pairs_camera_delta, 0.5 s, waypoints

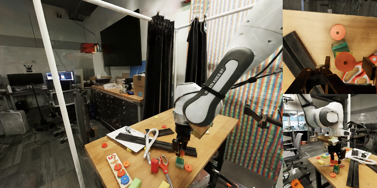R 200 288 572, 4 97 23, -73 18 -66, 56. Camera 511, -3 -97 -24

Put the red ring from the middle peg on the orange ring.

position x=-27 y=-38 z=-9 rotation rx=+0.1 ry=+0.1 rz=+0.0 grip=+1
